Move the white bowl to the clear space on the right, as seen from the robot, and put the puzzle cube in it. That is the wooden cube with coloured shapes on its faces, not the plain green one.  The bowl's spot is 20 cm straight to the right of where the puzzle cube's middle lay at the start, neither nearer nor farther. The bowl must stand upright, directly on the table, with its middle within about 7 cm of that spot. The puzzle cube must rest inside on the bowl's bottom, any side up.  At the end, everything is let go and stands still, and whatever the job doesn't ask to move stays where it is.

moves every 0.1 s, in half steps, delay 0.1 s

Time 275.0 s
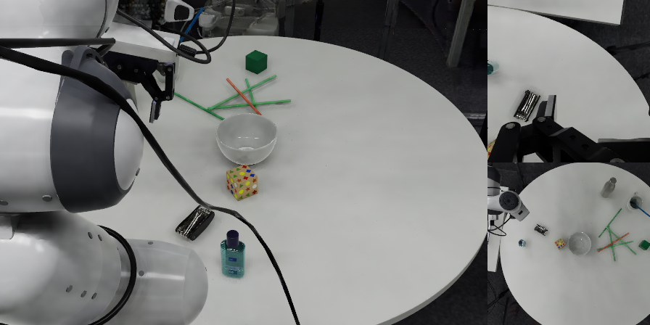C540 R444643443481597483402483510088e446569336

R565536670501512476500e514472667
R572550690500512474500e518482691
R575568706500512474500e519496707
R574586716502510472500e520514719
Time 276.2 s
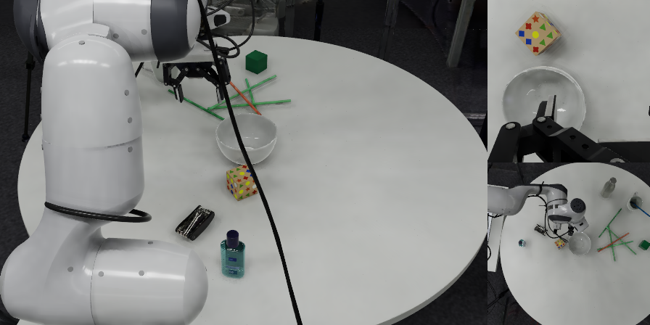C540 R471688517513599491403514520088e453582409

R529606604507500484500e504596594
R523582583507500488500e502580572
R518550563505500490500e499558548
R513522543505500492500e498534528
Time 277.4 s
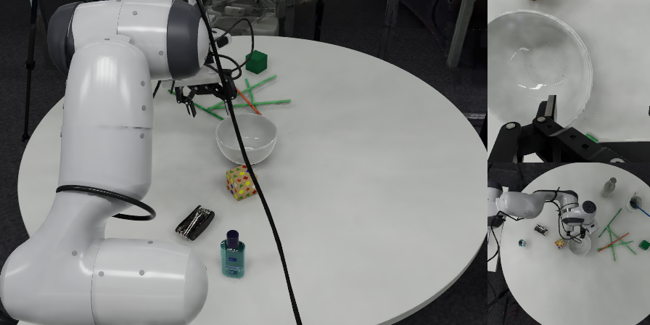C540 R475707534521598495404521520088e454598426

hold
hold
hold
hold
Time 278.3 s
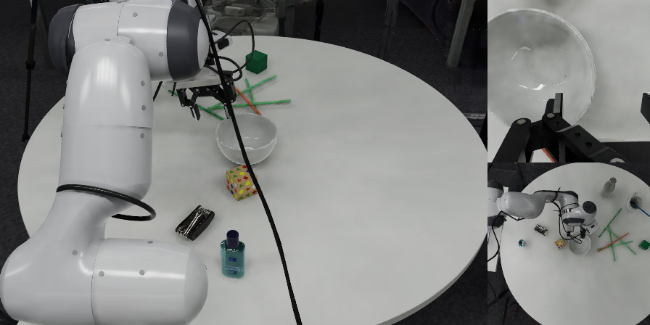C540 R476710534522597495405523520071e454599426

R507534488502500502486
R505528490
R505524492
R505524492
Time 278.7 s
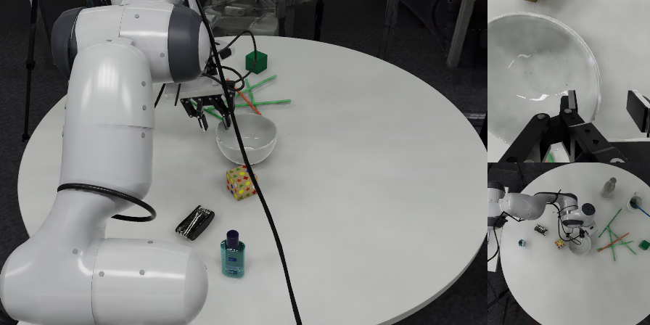C540 R478715532522597494405523520053e454600427

R507522492
R507522492
R507522492
R505520492
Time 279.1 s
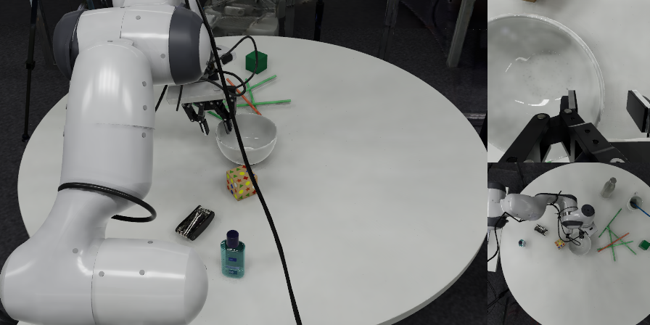C540 R478718532522597494405523520053e454602428

R504514494
R502508494
R502504494
R502502494
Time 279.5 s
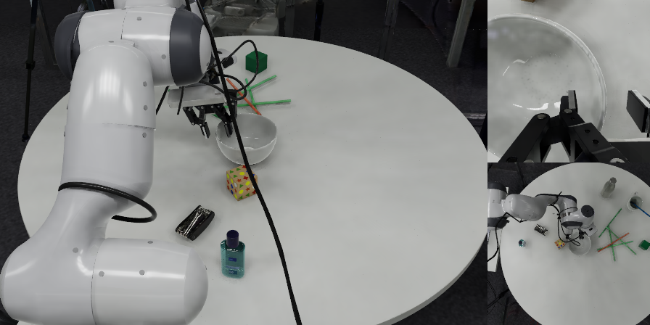C540 R479720532522597494405523519053e454602429

R502502494
R502502494
R500498492
R498496494
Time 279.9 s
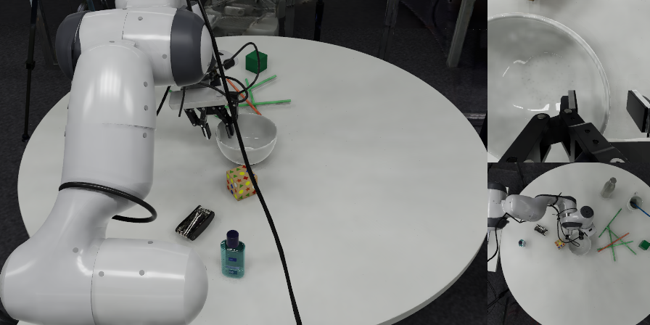C540 R479721532522597495405522520053e455602429

R496494494
R496492496
R496492496
R498496498
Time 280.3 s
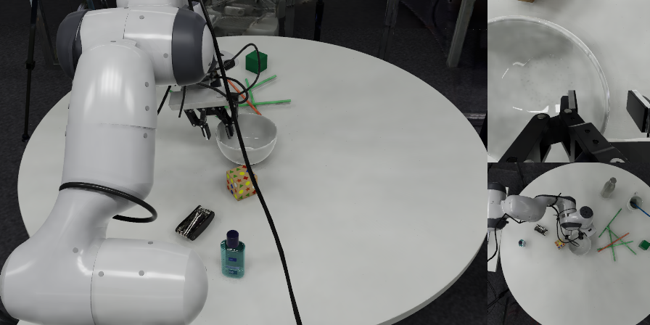C540 R479720531521598496404522520053e455602428

hold
hold
hold
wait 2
R502502502500500500460
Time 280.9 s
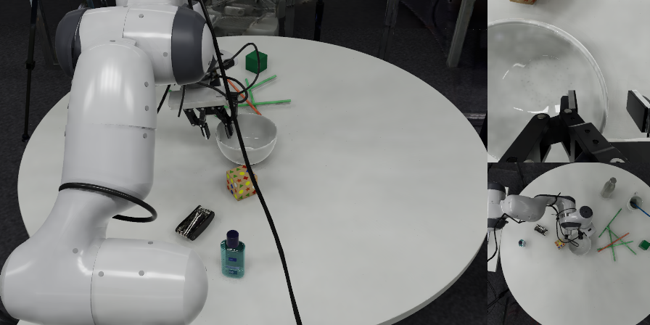C540 R479720531521598496404522520053e455601428

R502502502500500500460
R502502502500500500460
R500502502500500500460
R500502502500500500470
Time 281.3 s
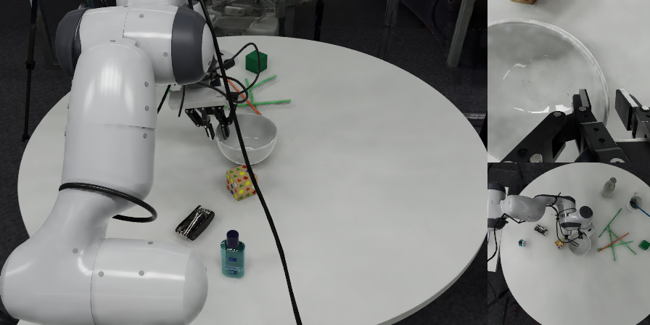C540 R479720531521598496404522520027e455601428

R500500502500500500479
R500502502500500500488
R500500502500500500492
R500500502500500500492
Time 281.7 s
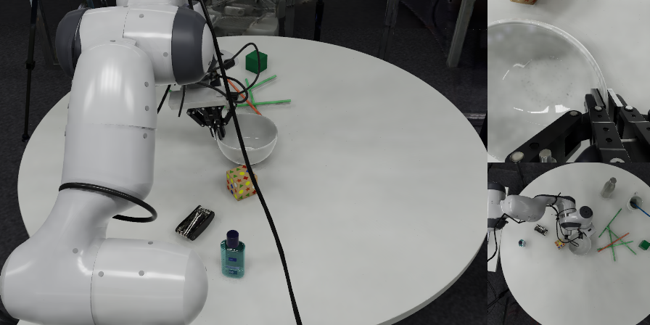C540 R479720531521598496404522520008e455601428

R500500502500500500492
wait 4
R500488502
R500476500
R504452498
R506428494
R515412483
R524400472
R520418471
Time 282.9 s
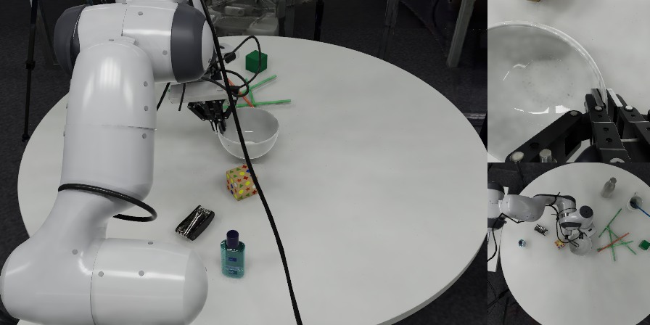C540 R480714532522598497405522521008e455599426

R512442471
R502464474
R497478476496496500493
R495482480496496500493
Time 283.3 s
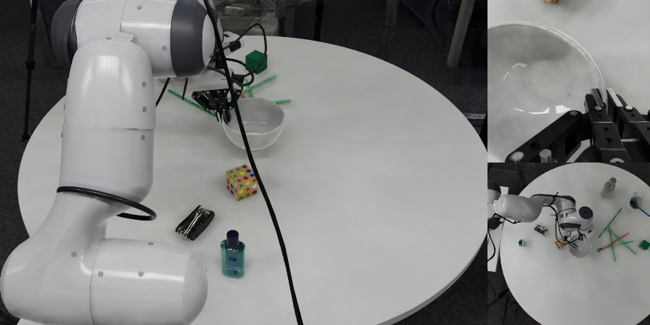C540 R483708530522598497405522522008e456595423

R495480484
R497480490
R498486494
R498494498
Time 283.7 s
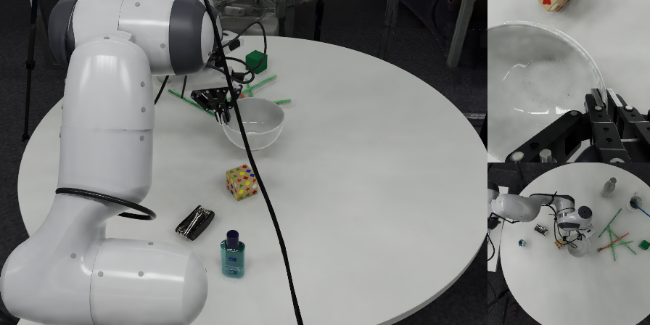C540 R482706528522598496405522520008e456593422

hold
R498506502
R498506504
R500504504
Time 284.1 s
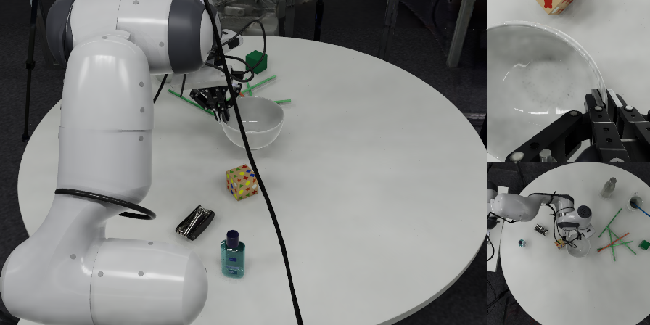C540 R482705528522597495405522520008e456593421

R502502506
R502502506
R502502506
R502502506
R502502506
R500502506
R500502506
R498502506
R498502506
R521502487
R544500467
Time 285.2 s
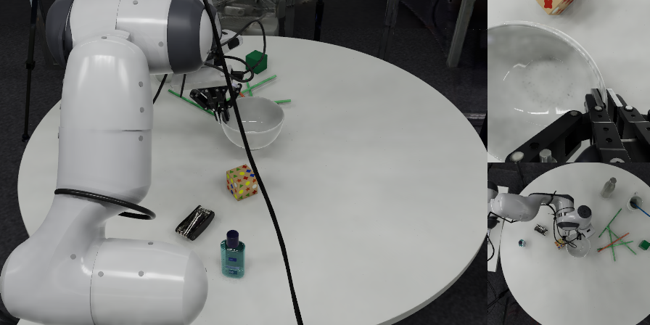C540 R482705527522597495405522520008e456593421

R563498446
R570496432
R569490422
R565486416
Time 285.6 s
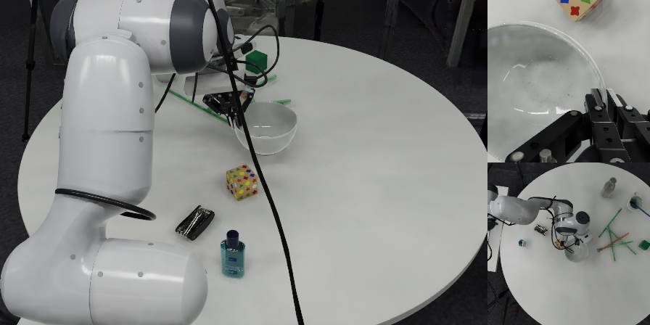C540 R491706523523597494405524521008e457591420

R561484412
R559486412
R559488412502496504493
R559490412502496504493
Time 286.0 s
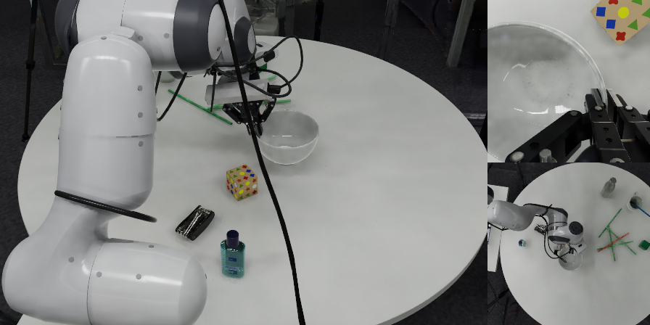C540 R503706513523597494405523522008e461587415

R559494414502496504493
R557496416504496502493
R555500418504496502493
R553504419504494502493
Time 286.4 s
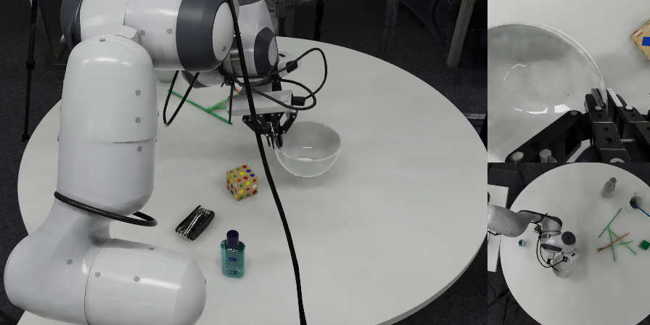C540 R514707503522597493405523522008e464584410

R547516425504494502493
R540524433504494502493
R527522446504496502493
R514526463504496502493
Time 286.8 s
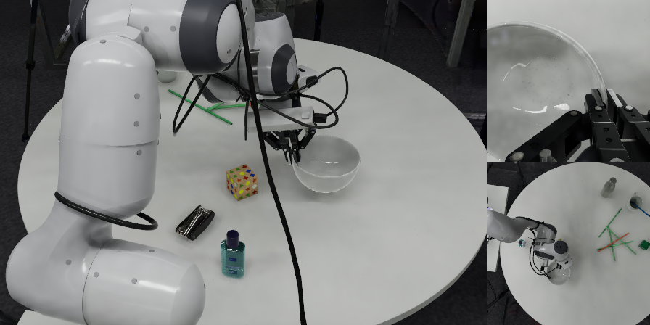C540 R523710493522597493405523522008e466583408

R505526476504496500493
R499528484504494500493
R499528490504494500493
R502526492
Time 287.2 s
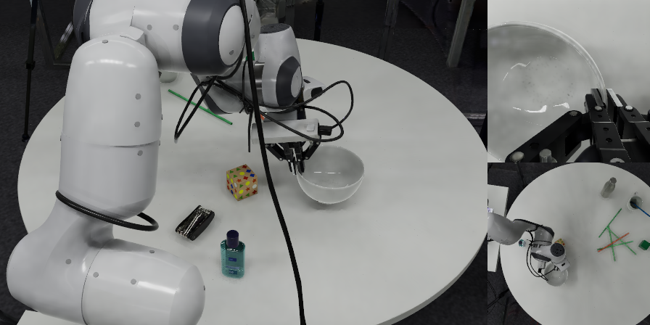C540 R524714490521598494405522522008e467583408

R503524492
R503518492
R503518492
R503518492
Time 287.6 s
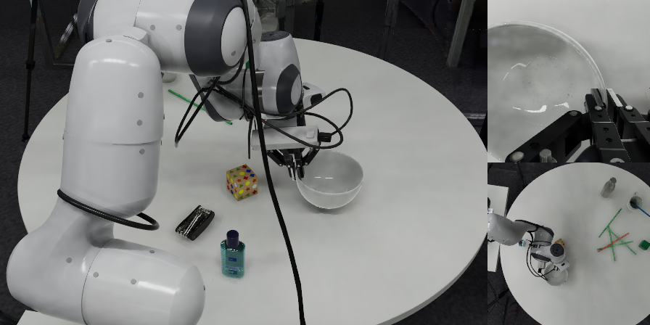C540 R524718490521598494405522522008e468584409

R502516494
R502512494
R502508494
R502504494
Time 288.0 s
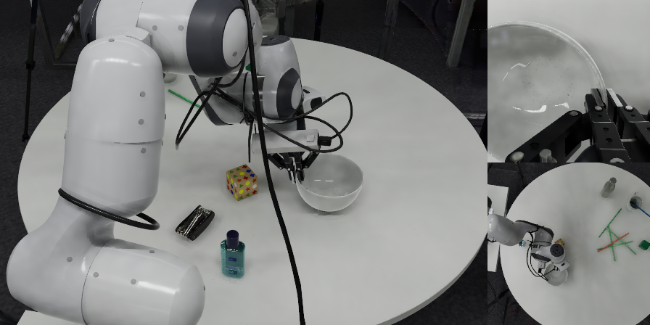C540 R525720490521598494405522521008e468585410

R502504494
R502504494
R502504494
R502504492
R500502492
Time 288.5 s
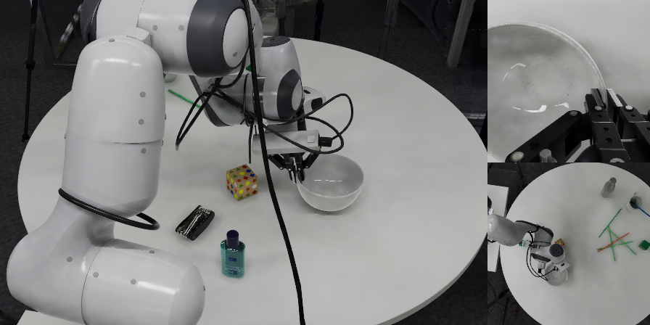C540 R525720490521598495405522521008e469585410

R496502492
R496502492
R496502492
R496502494
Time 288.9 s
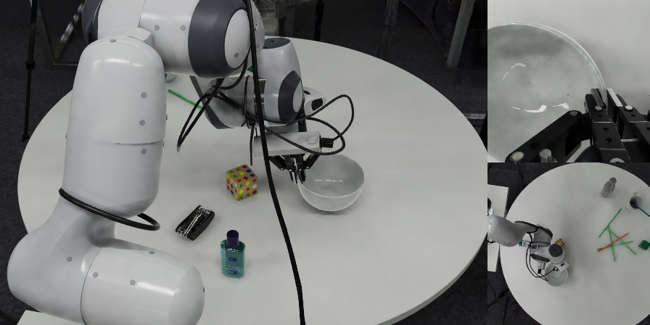C540 R525720490522598496405522520008e469585410

R496502494
R496502494
R496502494
R496502496
R498502496
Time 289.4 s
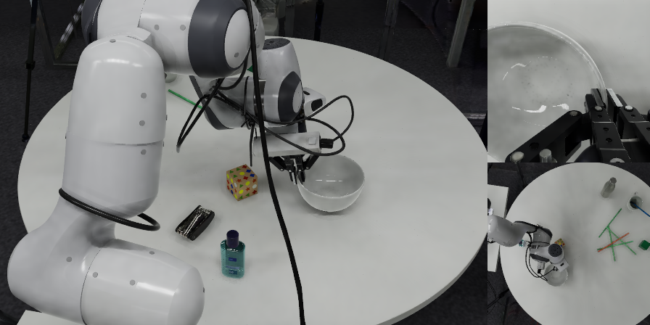C540 R525720489522598496404522519008e469584409

hold
hold
R498500498498502500540
R498498498498502500540
R496494500498502500540
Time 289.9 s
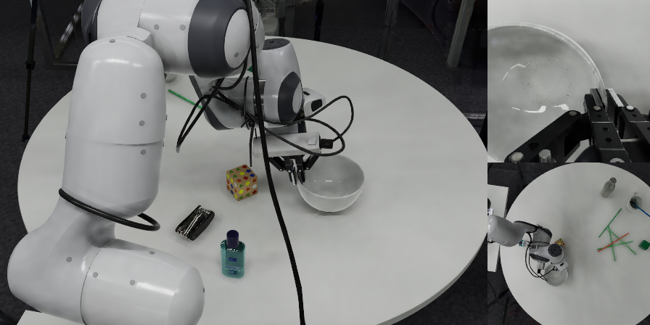C540 R525720489522598496404522519014e469584409

R498484504500502500540
R493464510500502500540
R487444511500502500540
R475428514500490504540
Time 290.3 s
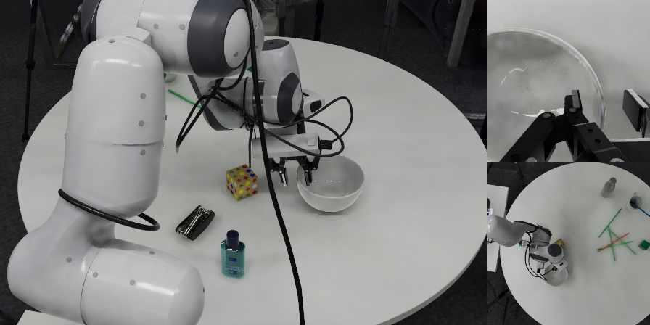C540 R524720488521598496404522519050e469584408

R465420514498478508534
R451426515499464512525
R443434514499456514516
R433450514499454516507
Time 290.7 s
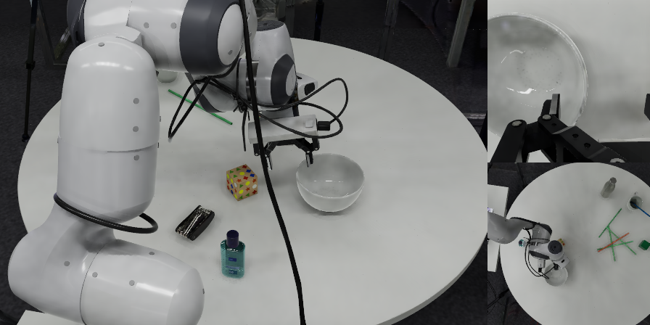C540 R519710490519598497402519508085e467580404

R427464515497452516500
R423480517497452518500
R423490519497450518500
R431502518499454518500
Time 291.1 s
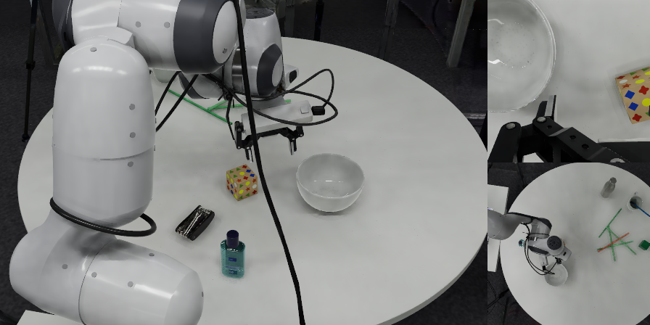C540 R508706492513599499402512483088e465577400

R441506518499460516500
R453506517499466514500
R469502516501476510500
R477504515500482508500
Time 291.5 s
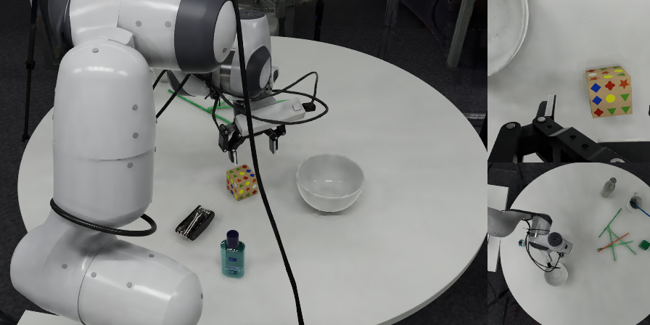C540 R499708493506600500407506463088e464577400

R479508515500484508500
R479510517500484508500
R481510519501486510500
R481510521501486510500
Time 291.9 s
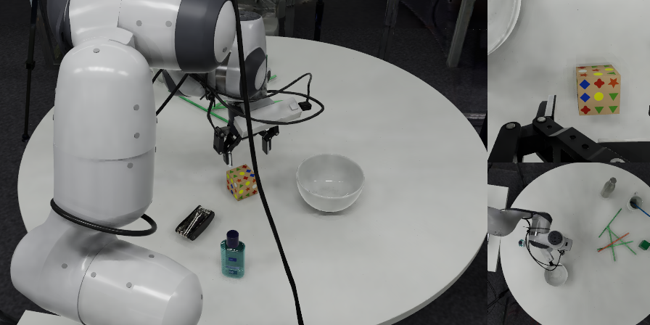C540 R496709493505600499411504455088e464577400

R483512521500488508500
R483512523500488508500
R487508523502492508500
R493506522502494508500
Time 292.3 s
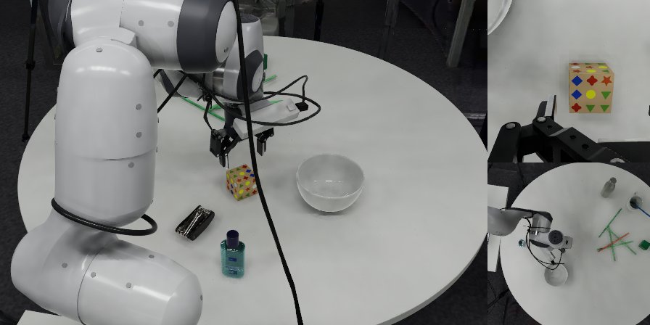C540 R493710493503600499414502449088e464577401

R497502522502498506500
R501502522
R499502522
R499502522
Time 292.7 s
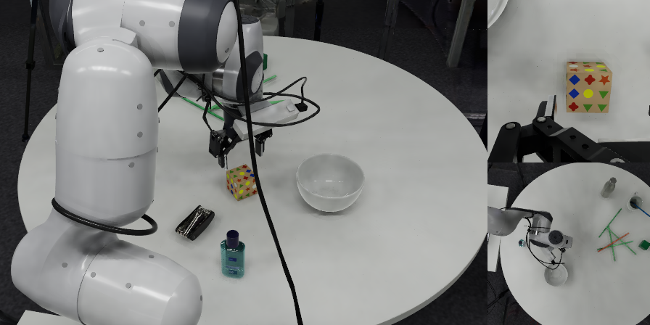C540 R492710493502600499414501448088e464578401

R501500522
R501500518
R501502512
R500502506
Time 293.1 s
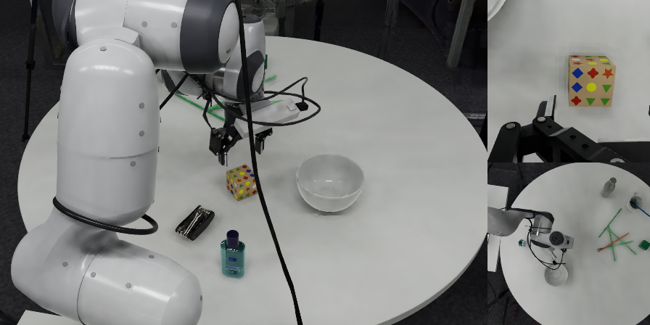C540 R492710495500600500414500448088e465578402

hold
hold
R500498496
R500496496
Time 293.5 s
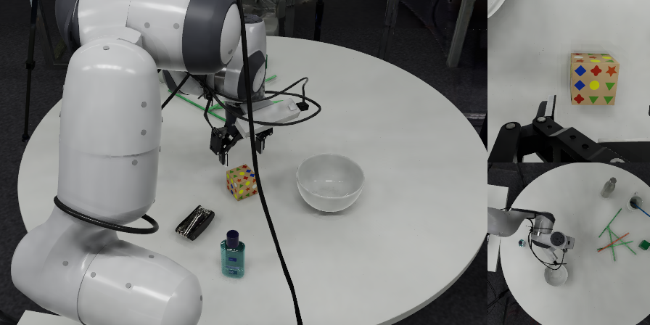C540 R493711496500600500414500448088e465579403

R500496496
R500496498
R500496498
R500496498
hold
R500524498
R500544500
R500548500
R500558504502502498500
R502558508
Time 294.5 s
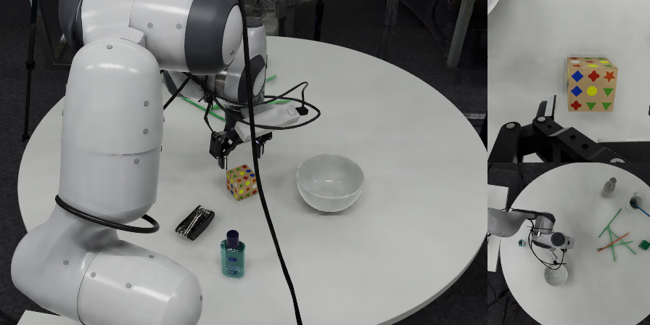C540 R492714495499600498414498448088e466580404

R505554510
R505548510504504496500
R507542510504504496500
R507536510504504496500
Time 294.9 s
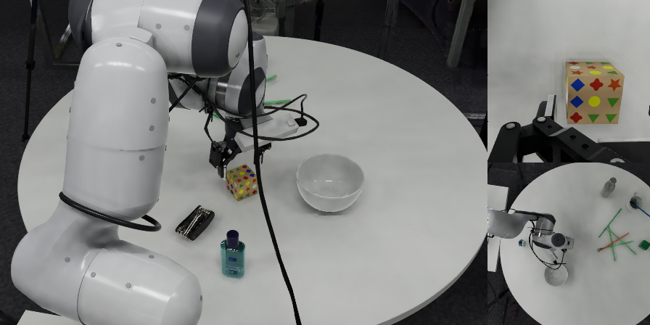C540 R492721495498600498414497448088e468582407

R509532511504504496500
R509530511504504496500
R509530511504504496500
R509528513506504496500
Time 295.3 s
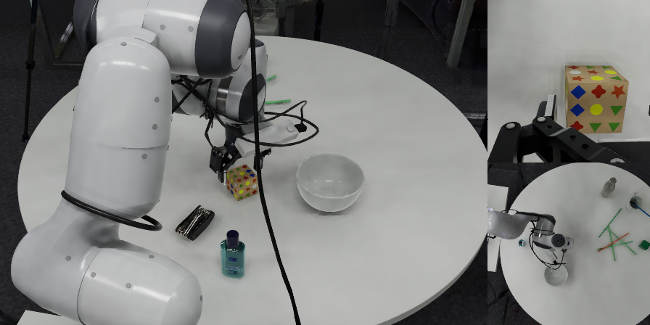C540 R492724495498600498414497449088e468584409

R507522514506504494500
R507518512504504494500
R507514512504504494500
R507512512504504494500
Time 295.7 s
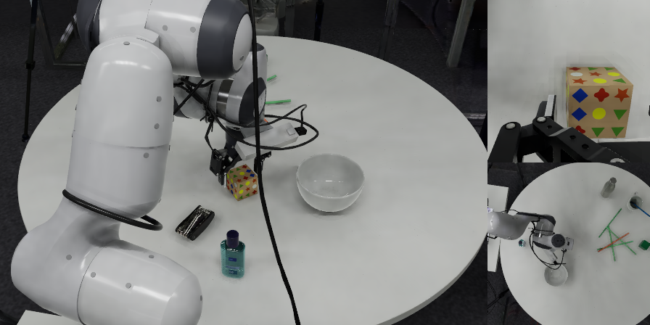C540 R492725495498600498414497449088e469585410

R507512512504504494500
R506512508
R504510506
R504504504
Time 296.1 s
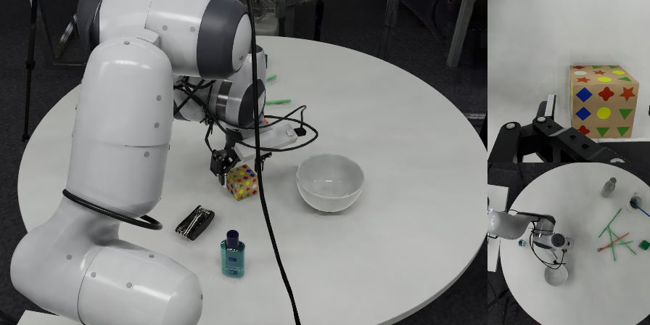C540 R492727496499600500413499450088e469585410

hold
hold
hold
hold
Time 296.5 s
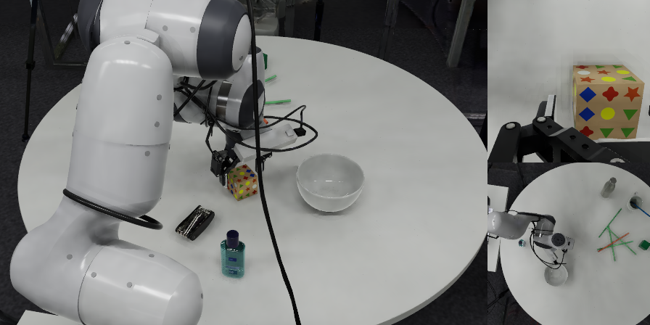C540 R493727496500600500413500450088e469586411

hold
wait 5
R498500496500500502460
R498500496500500502460
R498500496500500502460
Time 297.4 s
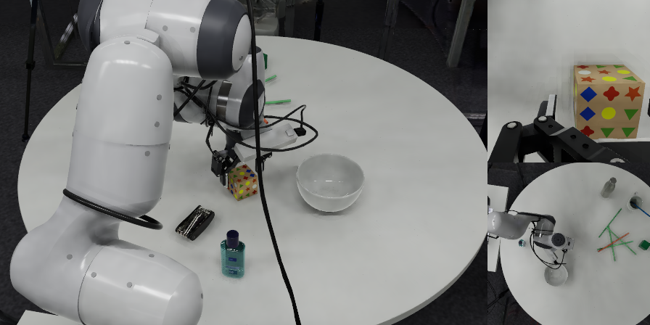C540 R493727497501600500413500450081e469586411

R498500496500500502460
R498500496500500502460
R498500496500500502460
R498500496500500502460
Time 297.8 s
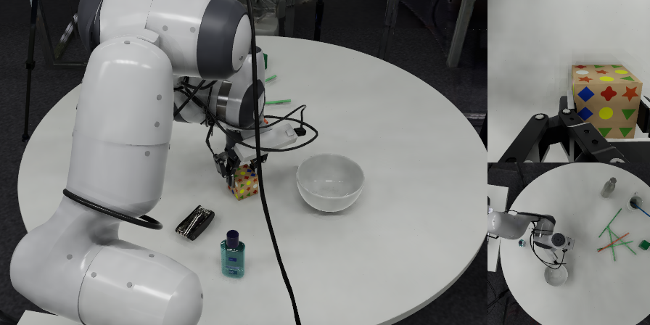C540 R493727497501600500413501450054e469586411

R498500496500500502460
R498500496500500502460
hold
hold
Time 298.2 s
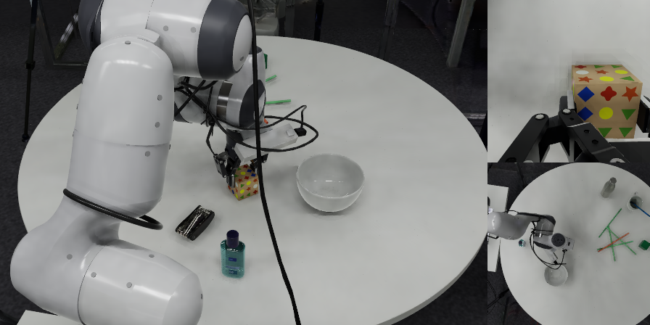C540 R493727497500600500413500451054e469586411

hold
hold
R498486498
R498472498
R502444496
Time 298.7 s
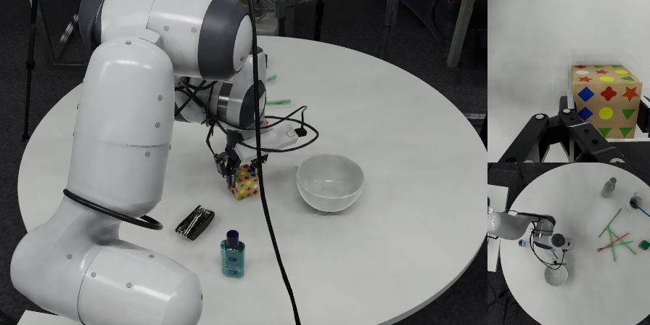C540 R493727496500600500413500451054e469585410

R508418496
R518400495
R526392492
R539398488
